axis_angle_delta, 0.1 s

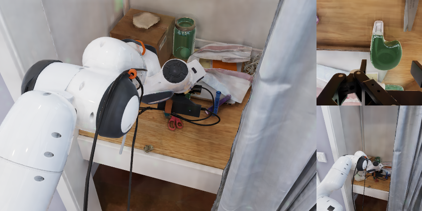R 819 110 46, 57 20 -79, -33 94 -1, 70. Camera 59 -275 877, 56 37 -74, 55 -83 0

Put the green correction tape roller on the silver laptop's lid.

position: 0.0 -0.3 -1.4; rotation: 0.73 -0.19 -0.65 0.9; gripper: 7.0
